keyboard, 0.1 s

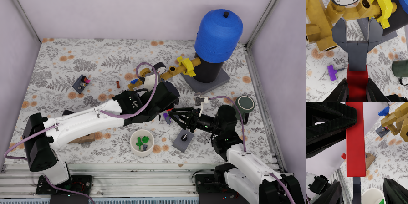R 108 753 380, -93 8 37, 32 68 66, 43. L 66 706 423, 33 66 68, 87 -49 5, 19. Camera 956, 3 87 49, 100 -4 0

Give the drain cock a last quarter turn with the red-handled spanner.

R> a2 f1 w1 L> x19
